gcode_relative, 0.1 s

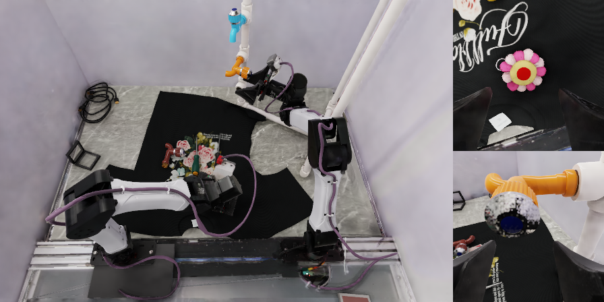R 534 -88 235, 41 91 12, 91 -40 -6, 73. L 156 6 74, 53 -22 -82, -36 -93 2, 86. Camera -190 9 945, 53 -4 -85, -2 -100 3

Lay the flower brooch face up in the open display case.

T1 G91 G1 X0.0 Y0.0 Z0.0 A0.0 B0.0 C0.0 S73.9
T2 G91 G1 X0.1 Y-0.4 Z0.6 A0.0 B0.0 C0.0 S87.0
